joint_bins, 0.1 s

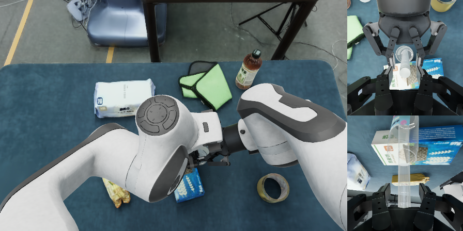R joints 23 -9 -27 -155 58 122 -11, 362 -124 166, -4 76 -64, -99 -12 -7, 50. L joints -15 -11 -29 -145 -20 148 11, 356 -106 223, 12 -24 -96, -99 -11 -9, 42. Camera 167 -51 885, 40 0 -92, -4 -100 -1

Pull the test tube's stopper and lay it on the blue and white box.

128 128 128 128 129 128 127 28 128 127 128 127 127 127 129 6
